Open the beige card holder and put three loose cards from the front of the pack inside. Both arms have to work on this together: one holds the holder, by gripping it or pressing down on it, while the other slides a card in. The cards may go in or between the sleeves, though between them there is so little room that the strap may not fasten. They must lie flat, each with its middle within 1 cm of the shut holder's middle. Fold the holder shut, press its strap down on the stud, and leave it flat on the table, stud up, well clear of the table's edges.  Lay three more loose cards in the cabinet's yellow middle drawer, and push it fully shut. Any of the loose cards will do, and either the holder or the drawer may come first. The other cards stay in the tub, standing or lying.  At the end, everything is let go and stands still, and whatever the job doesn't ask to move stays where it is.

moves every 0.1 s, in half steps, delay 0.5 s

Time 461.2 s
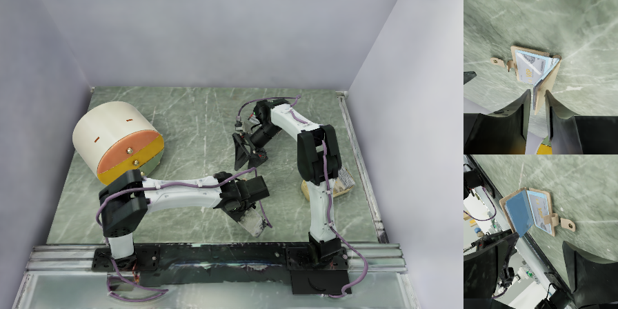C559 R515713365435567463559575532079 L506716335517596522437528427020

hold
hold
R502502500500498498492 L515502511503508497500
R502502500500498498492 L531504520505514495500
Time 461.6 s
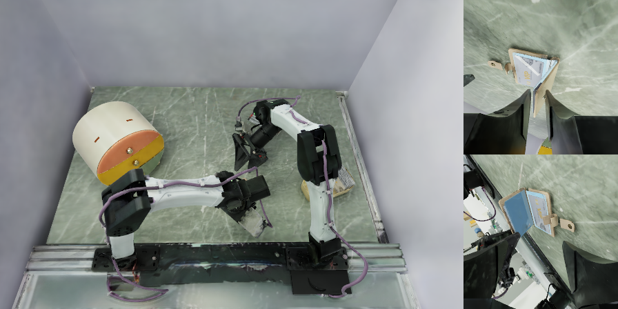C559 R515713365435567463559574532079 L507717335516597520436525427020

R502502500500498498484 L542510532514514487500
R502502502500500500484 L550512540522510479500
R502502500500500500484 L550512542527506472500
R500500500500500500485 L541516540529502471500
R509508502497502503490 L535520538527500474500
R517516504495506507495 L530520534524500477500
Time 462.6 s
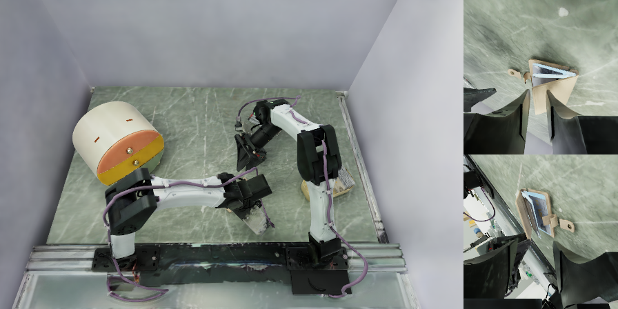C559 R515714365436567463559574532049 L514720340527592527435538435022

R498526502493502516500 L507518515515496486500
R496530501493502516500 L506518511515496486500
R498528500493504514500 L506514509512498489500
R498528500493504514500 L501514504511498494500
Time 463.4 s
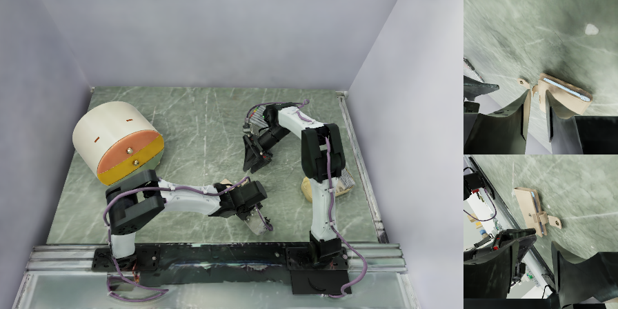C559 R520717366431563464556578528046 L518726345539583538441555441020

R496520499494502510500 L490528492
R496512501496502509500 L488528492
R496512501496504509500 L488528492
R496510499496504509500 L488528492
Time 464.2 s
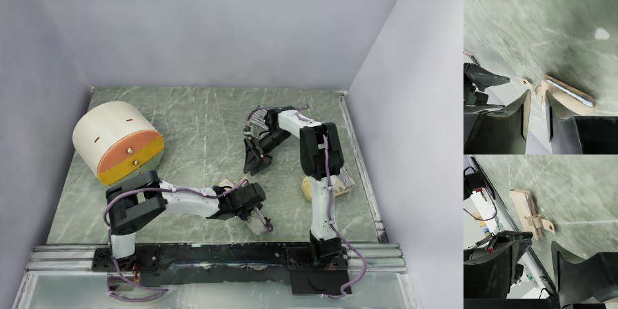C559 R520721366428560463553580526046 L519726346542580542443560443020

L488526492
L488526492
L488526492
L488526492
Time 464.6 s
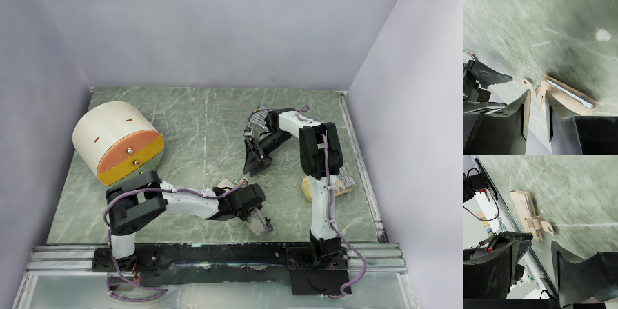C559 R520723366426557463552582524046 L519726346543579544444561444020

R500506500 L488526492
R498512500500496500500 L488526492
R498518502 L488526492
R498518500498496500500 L488526492
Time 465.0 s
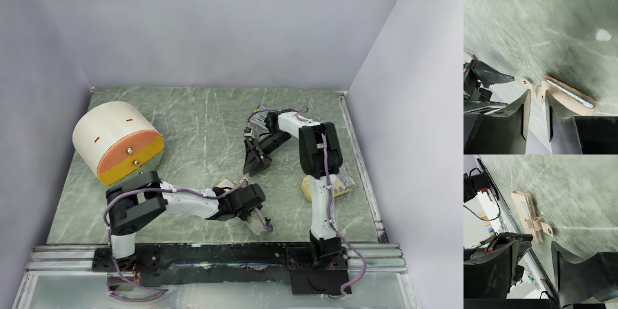C559 R520723366425556463550583524046 L519726346543579544444561444020

R496518501 L488526492
R495514503 L488526492
R495510505 L488526492
R495508505 L488526492
R495506503 L488526492
R495504503 L488526492
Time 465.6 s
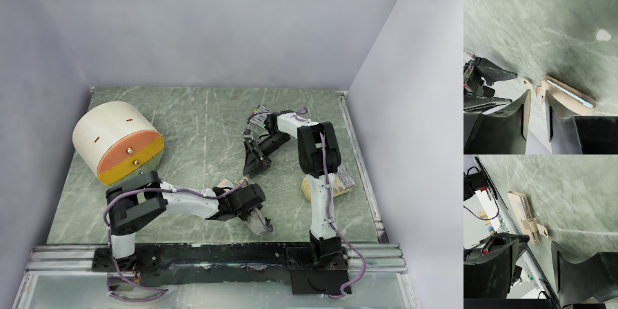C559 R520725366426555462550583523046 L519726346543579544444561444020

R495502503 L488524492
R497502503 L488524492
R497500503 L488524492
R499500504 L488524492497500505500
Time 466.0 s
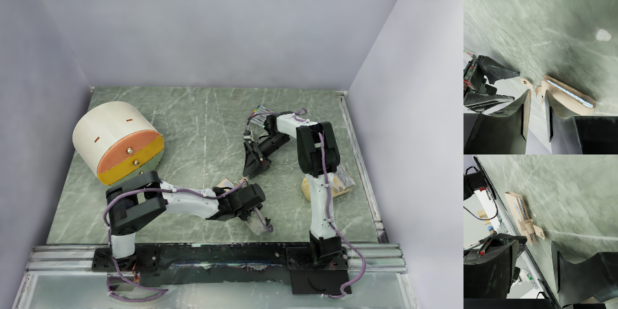C559 R520727366426555461550584523046 L519726346543579544444561444020

R499500504 L488524492497500505500
L488524492497500505500
L488524492497500505500
L488524492497500505500
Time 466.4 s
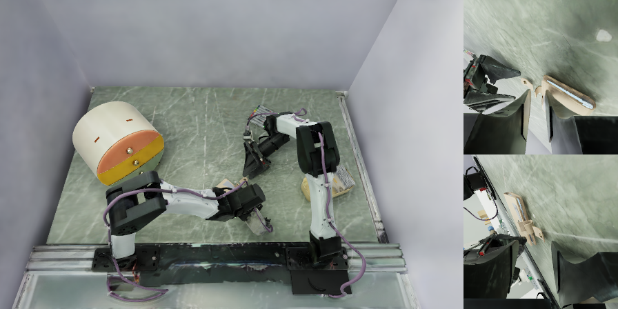C559 R520727366426555461550584523046 L519726346543579544444561444020

L488524492497500505500
L488524492495500505500
R494498493 L488524490495502505500
R489498488 L488524492495502505500
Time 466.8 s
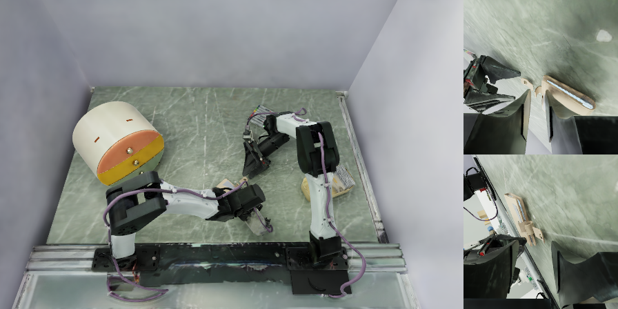C559 R520727367425555462549584524046 L519726346543579544444562444020

R491498488 L488524492495502505500
R488498482 L488524492495500505500
R487498478 L488524490495500505500
R489498476 L488524490495500505500
R487498476 L488524492495500505500
R487496476 L488524492495500505500
R489496478 L488524490495500505500
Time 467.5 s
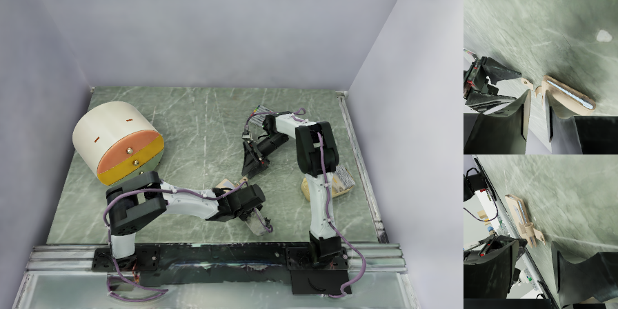C559 R519727367425554462549584524046 L519726346543579545444562444020

R494496481 L488524490495502505500
R497496484 L488524492495500505500
R501496487 L488524490495500505500
R501496487 L488524490495500505500
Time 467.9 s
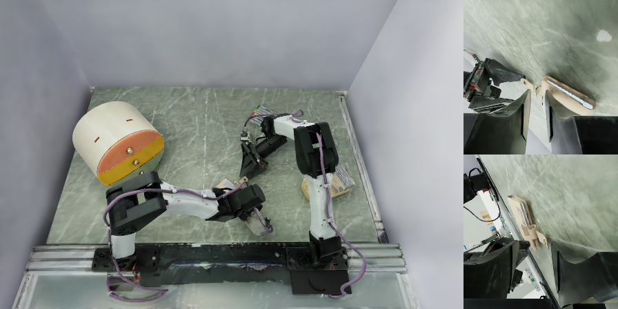C559 R517727365425553461548585522046 L519726346543579545444562444020

R501496487 L488524490495502505500
R503496487 L488524492495500505500
R502498489 L488524490495500505500
R503496493 L488524490495500505500
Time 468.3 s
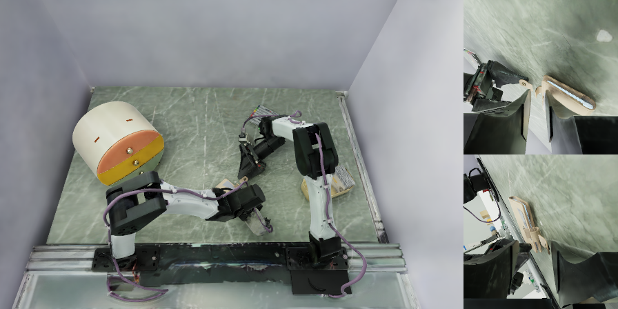C559 R515727364425553461548585522046 L519726346543579545444562445020

R503496497 L488524490495500505500
R502496500 L488524490495500505500
L488524490495500505500
L488524490495500505500
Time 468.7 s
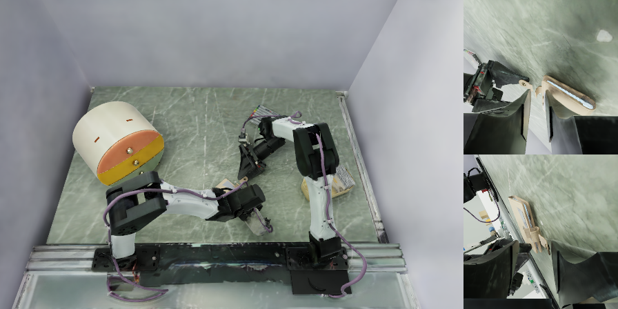C559 R515727363425554462548584523046 L519726346543578545444562445020

L488524490495500505500
L488524490495500505500
L488524490495500505500
L488524490495500505500
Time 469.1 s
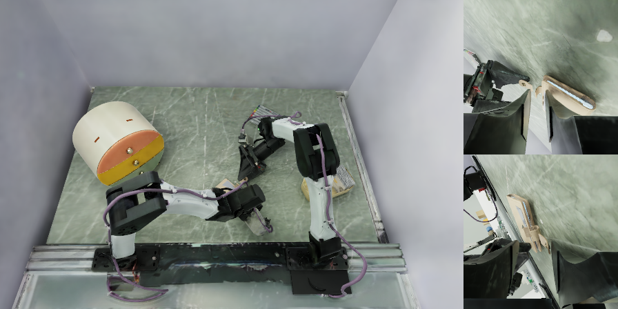C559 R515727362426555462550583525046 L519726346543578545444562445020

R500488498500500500500 L488524492495500505500
R498478498501500496500 L488524490495500505500
R495470495504500491500 L488524490495500505500
R492468491505498487500 L488524490495500505500
R487470486506498482500 L488524490495500505500
R486476483506500480500 L488524490495500505500
R486484481506500478500 L488524490495502505500
R486490481507502476500 L488524490495500505500
R484498481507502476500 L488524490495500505500
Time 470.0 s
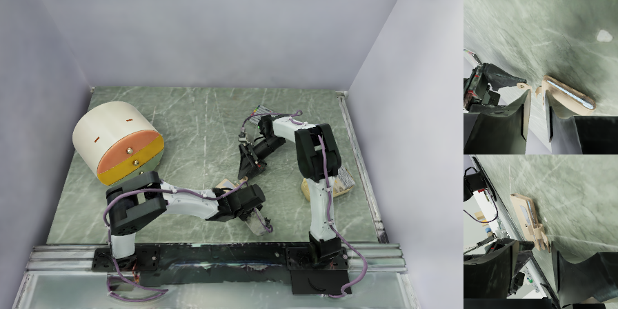C559 R515724362427557463551582526046 L519726346543578545444562445020

R482506481507502476500 L488524490495500505500
R482510481509504477500 L488524490495502505500
R482512483509504477500 L488524490495502505500
R481516486511504477500 L488524490495502507500
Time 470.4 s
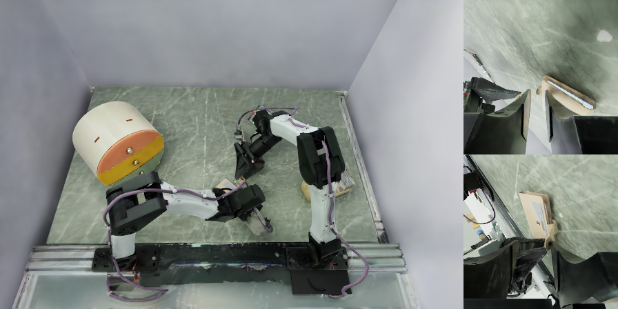C559 R513719360432565465557576531046 L519726346543578545445562445020

R479518490513504475500 L488524490493500508500
R479524490515504474500 L488522490493500508500
R481528490515504474500 L488524490493500508500
R484530493515504474500 L488524490493500508500
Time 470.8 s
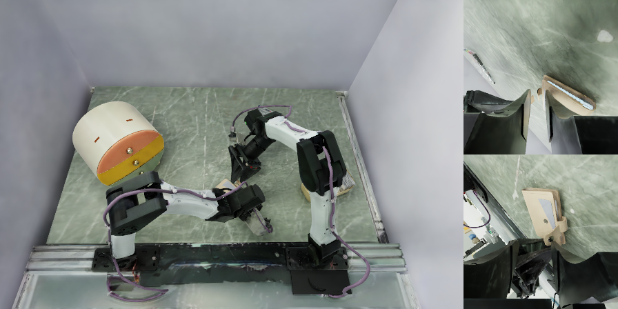C559 R510717355440573467565568533046 L519726346543578545445562445020

R487528499513504477500 L488522490493500508500
R487528499512504479500 L488522490493502506500
R489530498512502481500 L488522490493502506500
R489530498512502479500 L488524490493502508500
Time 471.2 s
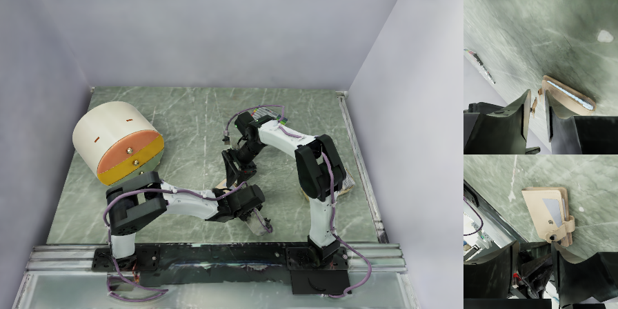C559 R506718351449581470572559537046 L519726346543578545445563445020

R489530498514502479500 L488524490493500508500
R492528502510502481500 L488524490493502508500
R495524505507502486500 L488524490493500508500
R495518507504502491500 L488522490493500506500
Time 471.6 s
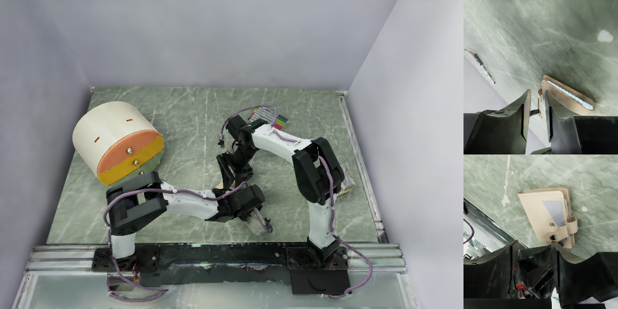C559 R505720350458587475578549539046 L519726346543578545445563445020

R498516509503502495500 L488522490493500506500
R498516509 L488524490493502508500
R496516509 L488524490493502508500
R496516509 L488522490493500506500
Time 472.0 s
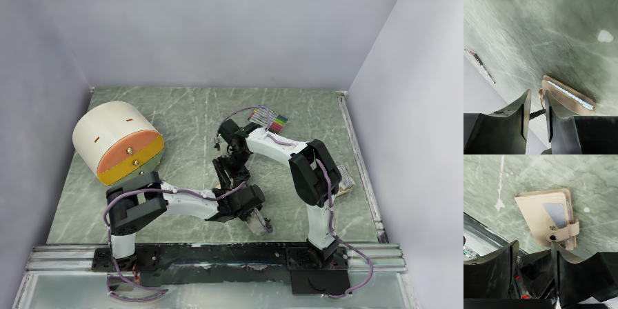C559 R503722348465592480581540542046 L519726346543578545445563445020

R496514509 L488524490493500506500
R496514509 L488524490493500508500
R496512509 L488524490493502508500
R495506507 L488522490493500506500
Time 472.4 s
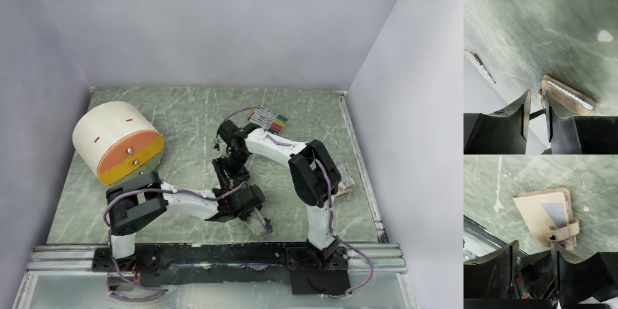C559 R503722348467592481582539542046 L519726346543578545445563445020

R495506507 L488522490493500506500
R495504507 L488522490493500506500
R495504505 L488522490493500506500
R495502505 L488522490493500506500
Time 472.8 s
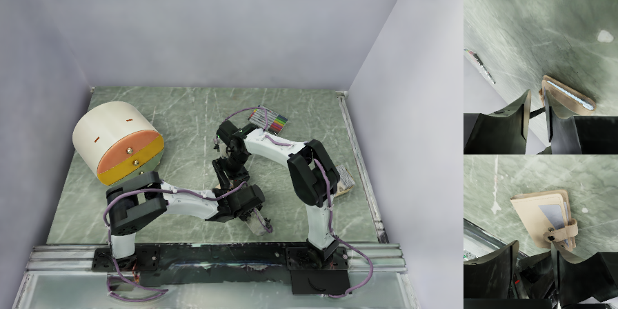C559 R504723348468593481583537541046 L519726346543578545445563445020

R497502505 L488520490493500506500
R497502505 L488520490493500506500
R497500505 L488522490493500506500
R497500505 L488522490493500506500
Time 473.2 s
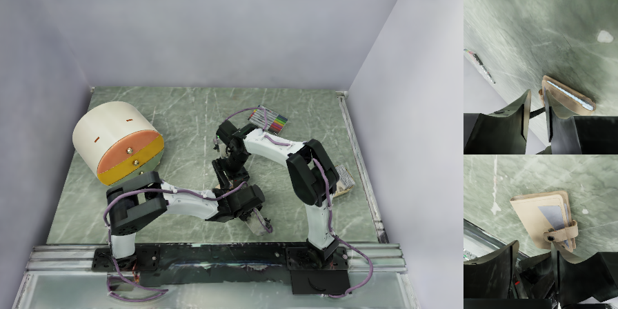C559 R503724348468593480583537541046 L519726346543578545445563445020

R497500505 L488520490493500506500
R497500505 L488520490493500506500
R497500505 L488520490493500506500
R497500505 L488520490493500506500
R497500505 L488520490493500506500
L488520490493500506500
L488520490493500506500
L488520490493500506500
R500488502502500498492 L488520490493500506500
R500474502502500498492 L488520490493500506500
R507474503507500484484 L488520490493500506500
R519472494508502472484 L488520490493500506500
R533480483509502457484 L488520490493500506500
R545490472505504448484 L488520490493500506500
R555498470504508444486 L488520490493500506500
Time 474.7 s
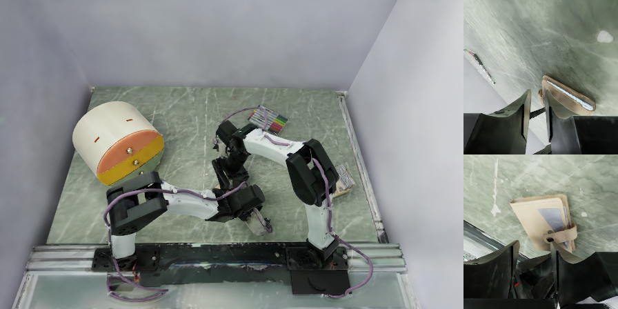C559 R503724350467593483583537542042 L519726346543578545445563445020

R561500470504510442488 L488520490493500506500
R559496471500512453491 L488520490493500506500
R553494470496510464494 L488520490493500506500
R548496467492510473500 L488520490493500506500
